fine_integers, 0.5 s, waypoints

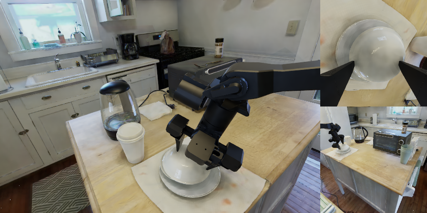R 518 206 76, 33 13 -94, 87 34 35, 86. Camera 297 462 409, 72 -52 -46, -62 -78 -9
51802,20583,7620,16341,24027,4366,8600

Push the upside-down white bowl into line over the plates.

52151,20743,7633,16265,23930,4490,8600
